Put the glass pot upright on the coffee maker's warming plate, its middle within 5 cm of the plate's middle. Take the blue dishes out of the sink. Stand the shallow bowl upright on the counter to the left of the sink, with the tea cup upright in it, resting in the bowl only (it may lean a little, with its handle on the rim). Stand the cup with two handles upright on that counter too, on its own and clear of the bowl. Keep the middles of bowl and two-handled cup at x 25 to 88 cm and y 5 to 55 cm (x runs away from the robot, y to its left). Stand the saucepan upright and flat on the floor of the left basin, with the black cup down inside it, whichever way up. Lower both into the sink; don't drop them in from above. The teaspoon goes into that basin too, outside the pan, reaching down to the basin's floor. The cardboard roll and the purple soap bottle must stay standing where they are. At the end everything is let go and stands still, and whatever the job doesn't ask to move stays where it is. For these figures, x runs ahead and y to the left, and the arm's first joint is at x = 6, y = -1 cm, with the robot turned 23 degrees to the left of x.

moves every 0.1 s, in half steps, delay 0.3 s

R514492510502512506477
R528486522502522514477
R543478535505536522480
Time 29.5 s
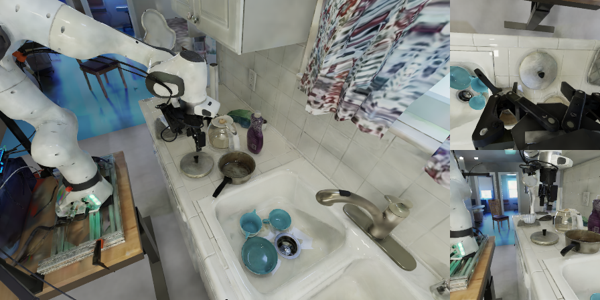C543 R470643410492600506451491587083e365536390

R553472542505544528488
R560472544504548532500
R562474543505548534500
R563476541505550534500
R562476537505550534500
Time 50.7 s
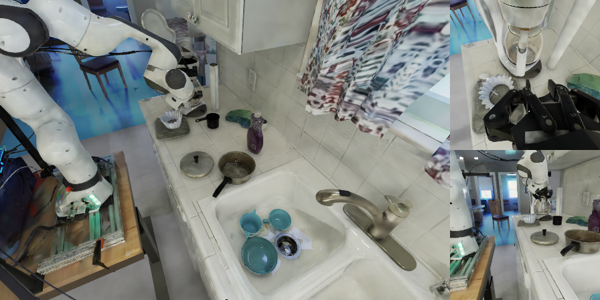C543 R458640491498565576600495508038e369536399

R551496431491492499500
R548498447494494500500
R552502446492492501500
R555508442491490499500
R563510434489486497500
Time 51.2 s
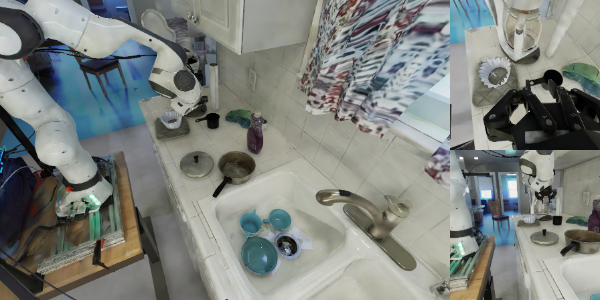C543 R465640477494570572599494514038e370536397

R556508446493488498500
R558510446491488499500
R561510443491486497500
R567512434488484495500
R559508448492488496500
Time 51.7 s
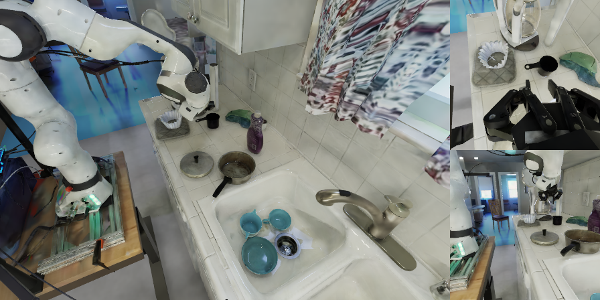C543 R472642465491574566598494521038e375537397

R560510445491488497500
R561512441490486495500
R567514433488484495500
R558510446491486497500
R562510444491486497500
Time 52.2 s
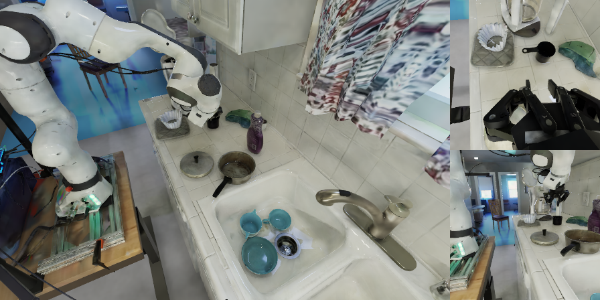C543 R480644452487579560596493529038e382539398

R565512441488484495500
R572514435488484495500
R563512448491486497500
R566512445491486497500
R567514441488484495500
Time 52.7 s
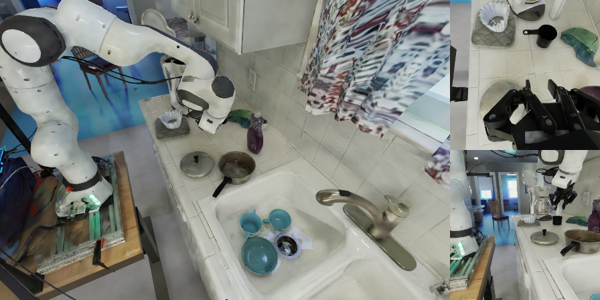C543 R488647440485584553593494537038e389541398

R573514433486482494500
R563512446488486495500
R565514446488486495500
R568516443488484495500
R573518433488482495500
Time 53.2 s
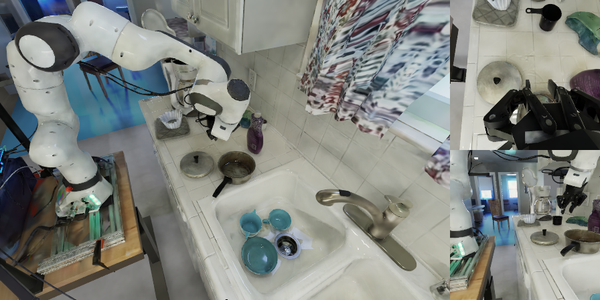C543 R497650427483588545589494545038e397545399

R565514446491484497500
R566518443488484495500
R567522441488484495500
R572524435486482494500
R561520449488486495500
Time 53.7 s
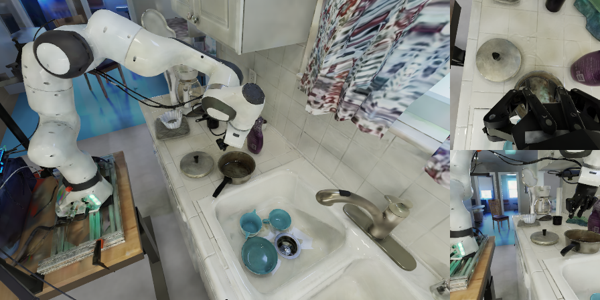C543 R505653415481591537585496553038e405550399

R563522446488484495500
R564526444488484495500
R570530436486482494500
R561524447488484495500
R561530447488484495500
